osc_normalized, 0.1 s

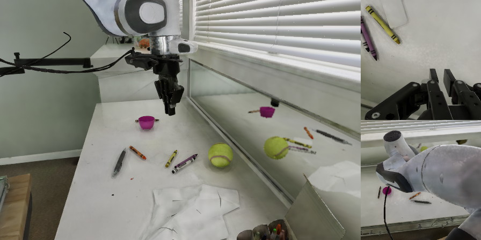R 552 143 105, 5 -2 -100, -13 99 -2, 16. Camera 286 -483 344, 40 84 -37, 90 -43 0

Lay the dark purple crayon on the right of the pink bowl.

[0.005, -0.053, 0.008, 0.003, 0.003, 0.024, 0.62]
